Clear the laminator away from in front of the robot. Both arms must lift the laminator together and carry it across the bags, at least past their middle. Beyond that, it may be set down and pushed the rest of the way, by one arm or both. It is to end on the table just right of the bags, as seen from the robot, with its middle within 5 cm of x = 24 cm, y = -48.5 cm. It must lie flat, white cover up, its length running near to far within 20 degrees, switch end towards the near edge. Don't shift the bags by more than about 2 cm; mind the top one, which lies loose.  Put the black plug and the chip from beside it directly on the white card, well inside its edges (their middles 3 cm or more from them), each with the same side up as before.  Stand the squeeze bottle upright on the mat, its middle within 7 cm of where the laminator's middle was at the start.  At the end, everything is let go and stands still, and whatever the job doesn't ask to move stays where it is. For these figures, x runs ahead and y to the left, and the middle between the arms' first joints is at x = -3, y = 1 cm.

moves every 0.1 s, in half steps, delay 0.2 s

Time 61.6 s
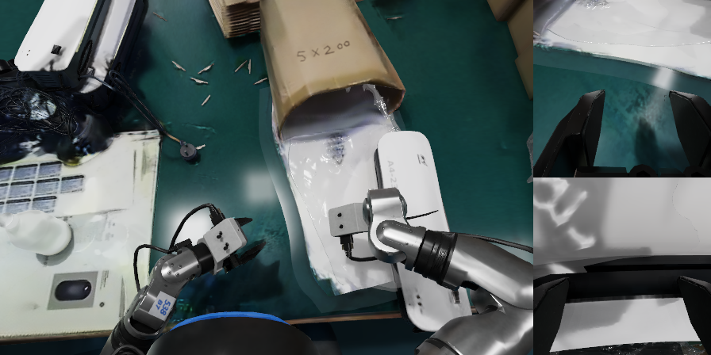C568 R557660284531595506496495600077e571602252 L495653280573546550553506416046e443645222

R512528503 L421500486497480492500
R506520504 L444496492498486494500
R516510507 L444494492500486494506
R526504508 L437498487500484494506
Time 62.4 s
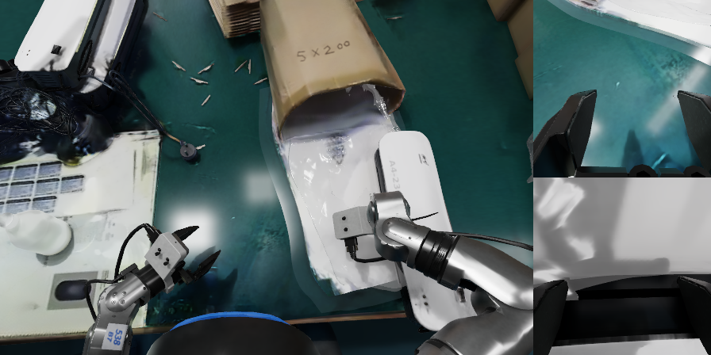C568 R561665285528596505493497600077e571603251 L472653276563543565572501430058e440641204

R545498509504504494500 L419504482502478494500
R541496509504506494500 L441502488502484496500e496480468
R542498507504508494500 L439500488502484496505e496480472
R542500505502506494500 L433502483502482496505
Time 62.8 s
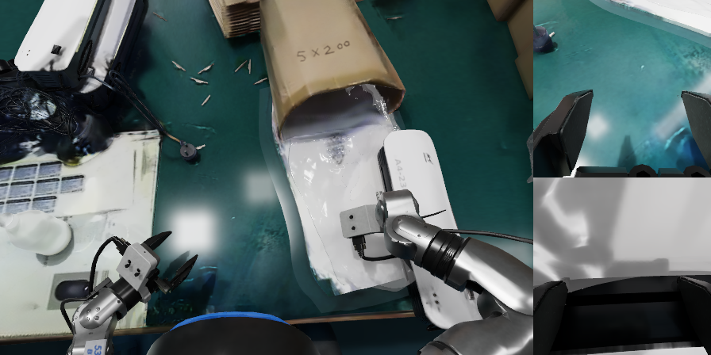C568 R565665286528596506493496600077e572602250 L461653274556540573579501439064e441639197

R544502503500504494500 L417504482504476494500
R536502503500504494500 L441504486502484496500
R538502503500504494500 L439502486502484496506
R542502503500504496500 L431504481502482496506
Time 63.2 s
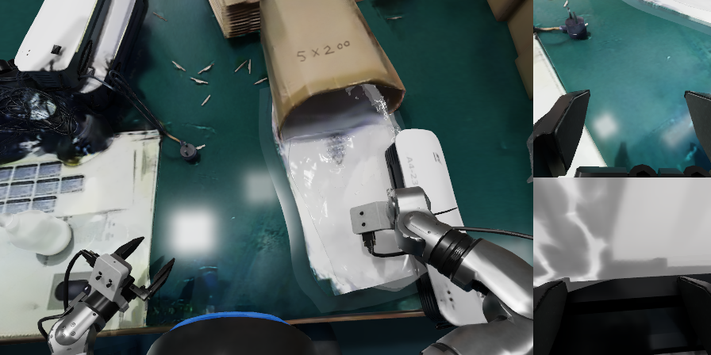C568 R570665288529595506494495600077e573601249 L450653272548537580586501448068e442637193

R550500506500504494500 L413506478502476496500
R546498505503506492500 L437504483502482498500
R550498504503508492500 L435504485502480498507
R554500504503506492500 L429504483502478496507
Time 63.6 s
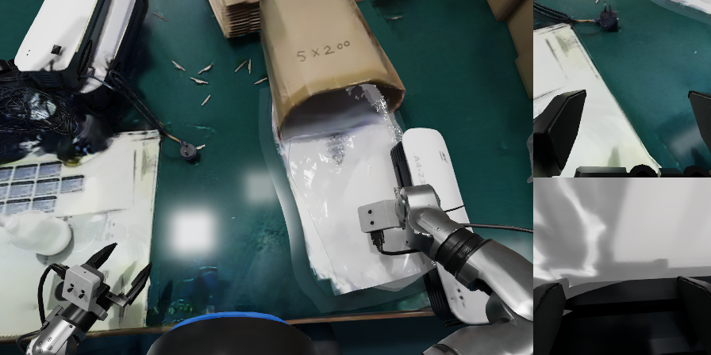C568 R574666289529595506493496600077e574601248 L438654270539534586591501458074e443637192

R562498506503506492500 L411506480502472496505
R552496506503506492500 L435502483502480496500
R554494508501506492500 L435502485502478496500
R558496508501506490500 L427502487504474496500
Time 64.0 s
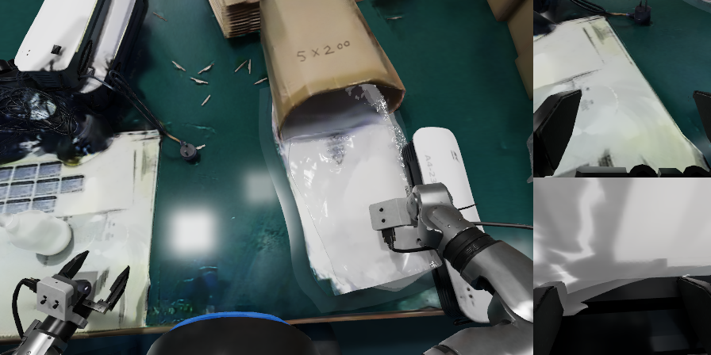C568 R580667290530595506494496600077e574601247 L427655267528533590596500471081e443637192

R566496509503506490500 L415504486504470496500
R569494511503506490500 L409506485504466498500
R573494511503504490500 L407504487502462498500
R566494509503504490500 L422502490502468500500
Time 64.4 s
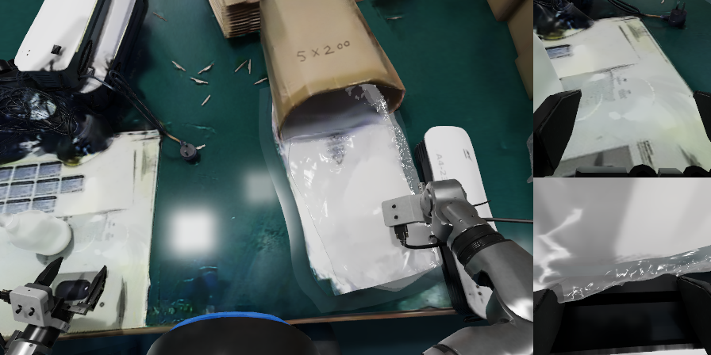C568 R587667291531595505495496600077e573602248 L415655266514529595599498486081e442638194

R571494511503504488500 L422502494502466500500
R575494513503506488500 L416504496502460500500
R563492511503506490500 L434504495500470502500
R560484506503506488500 L438504494500472502500
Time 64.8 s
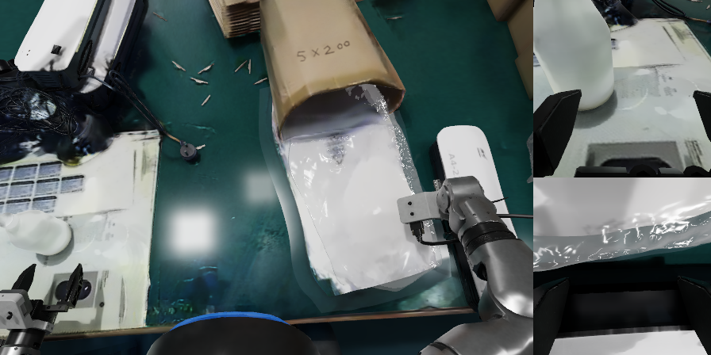C568 R595669293533594505496496600077e572604250 L402656266494527596600498507081e442639197

R554484502501506488500 L436504493500470502500
R526464496501504490500 L448502494500476502500
R505442490501504490500 L470500494498488502500
R493420487501504492500 L486498493
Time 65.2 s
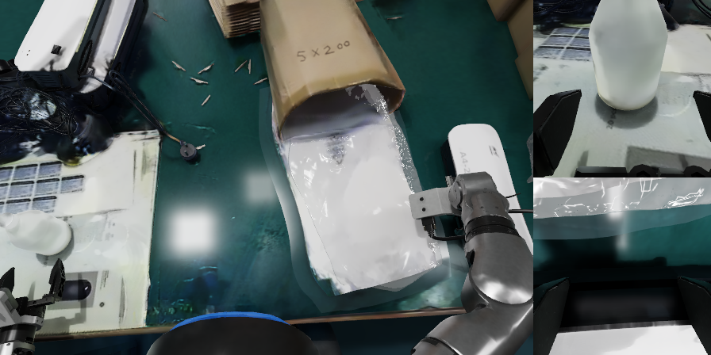C568 R601667295535593506497495600077e571604251 L393657267479526594597497523081e441640200

R482426493 L490496495
R486430497 L492496495
R482450501 L492496495
R486460501 L494498498
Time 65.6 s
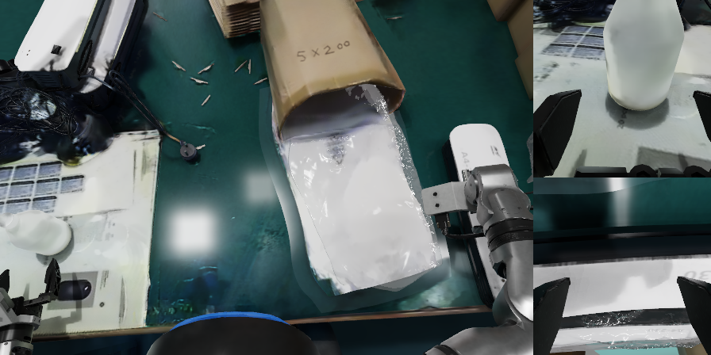C568 R601653293540592505499495600077e574597247 L392657266478526594597498524081e441640200

R490466499 L496498498
R490470501
R492476501
R492480503
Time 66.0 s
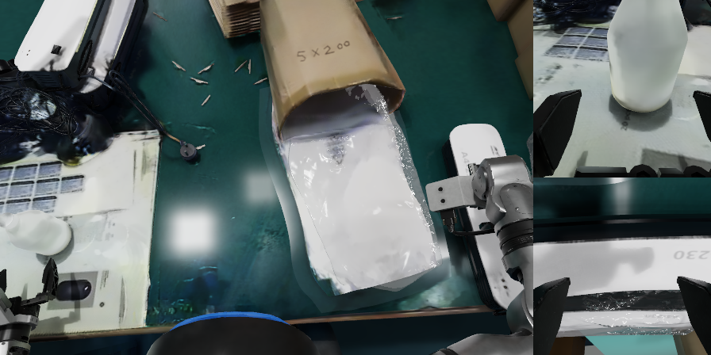C568 R600647292539592505499495600077e575594245 L392657266477526594597498524081e440640200

R494482504
R492482503
R494482502
R494484504
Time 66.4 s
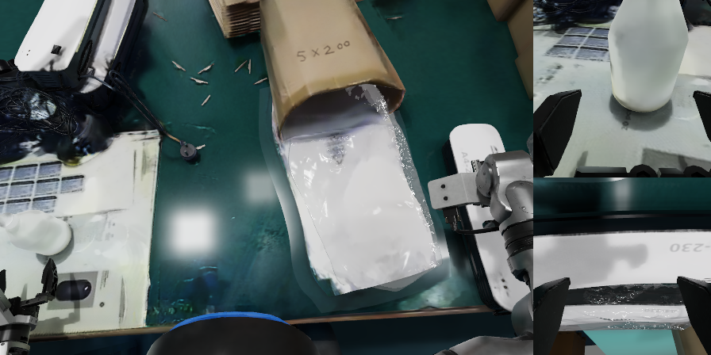C568 R599644292539592504499496600077e575592245 L392657266477526594597498524081e440640200

R494490504
R494494504
R496498504
R496498506
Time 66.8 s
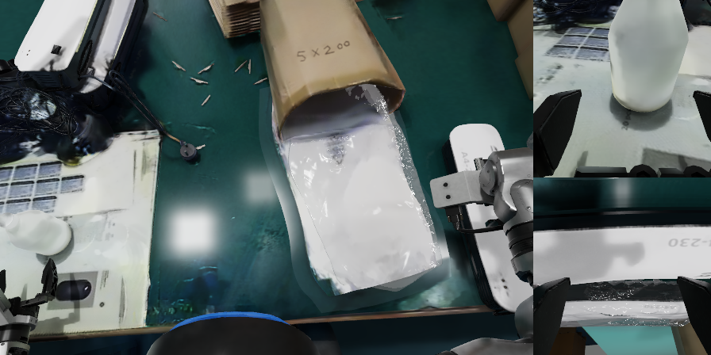C568 R599642292539592504499496600077e575591244 L392657266477526594597498524081e440640200

R496498506
R498498506
R498500504
hold
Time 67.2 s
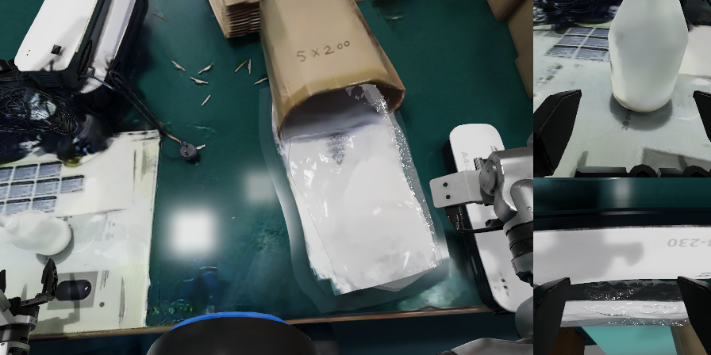C568 R599642292539592505499495600077e575591244 L392657266477526594597498524081e440640200

hold
hold
L507500521
L513500539
L508504555
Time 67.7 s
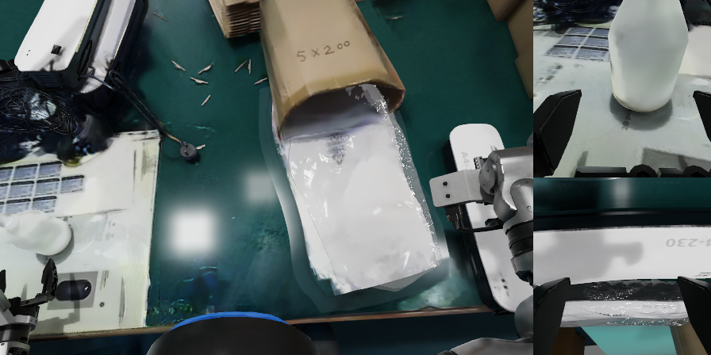C568 R599642292539592505499495600077e575591244 L391657266477526594597498524081e440640201

L502506554
L495510546
L496516526
L496512522
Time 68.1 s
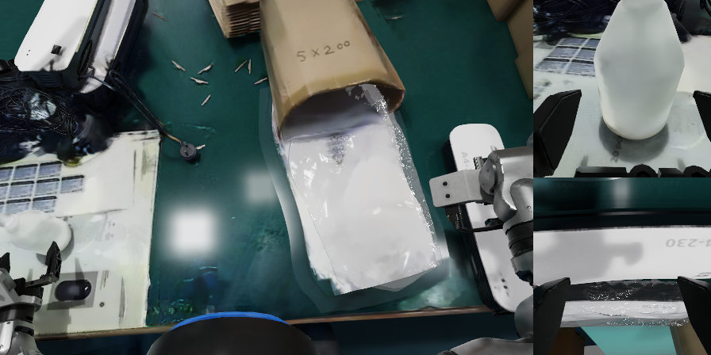C568 R598642292539592505499495600077e575591244 L392656276477525594597498524081e438640205

L496510522
L498506524
L499508520
L499506520
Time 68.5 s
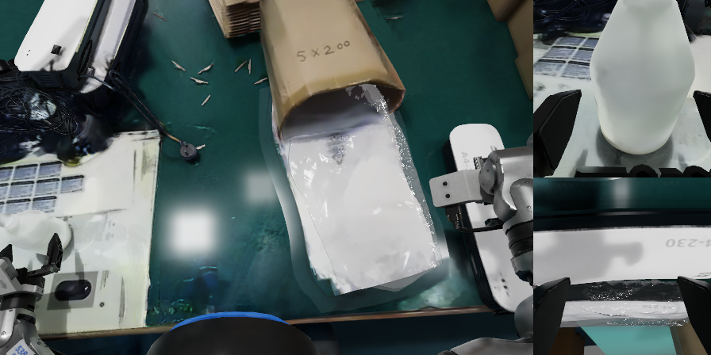C568 R598642292539592505499495600077e575591244 L391657279477526594597497525081e437640209

L499504520
L501504520
L501504516
L501504512
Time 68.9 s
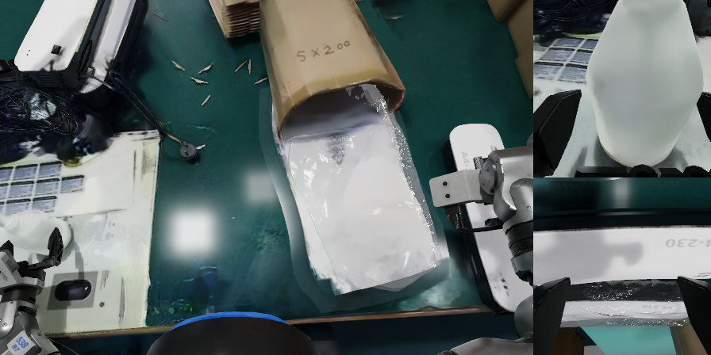C568 R598642292539592505499495600077e575591244 L390658281477526594597497525081e436640211

L503502508
L504502506
L504500506
L504500506
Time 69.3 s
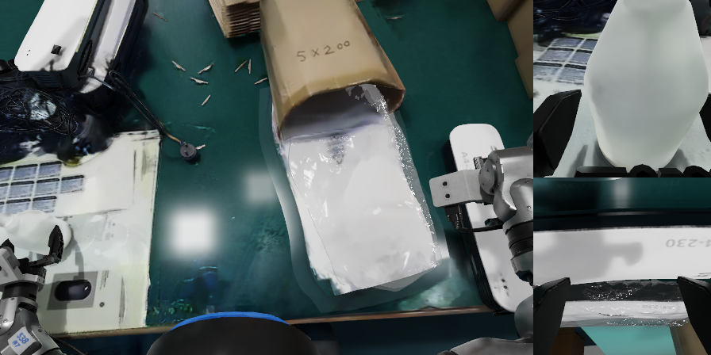C568 R598642292539592505499495600077e575591244 L390658282477527594597497525081e436640213

L504500504
hold
hold
hold
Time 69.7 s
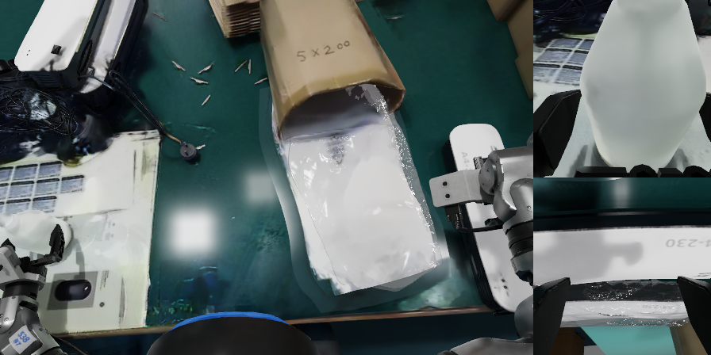C568 R598642292539592505499495600077e575591244 L390658283477527594597498524081e436640213

L500500502500500500460
L500500500500500500460
L500500500500500500460
L500500500500500500460
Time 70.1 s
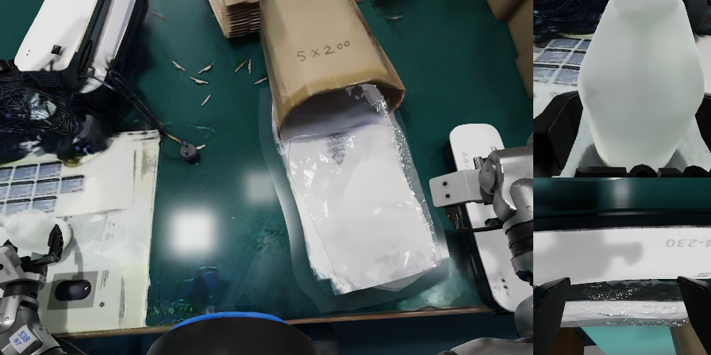C568 R598642292539592505499495600077e575591244 L390658283477527594597498524074e436640213

L500500500500500500460
L512480499500502500490
L526458500500504500490
L554458500502512500490
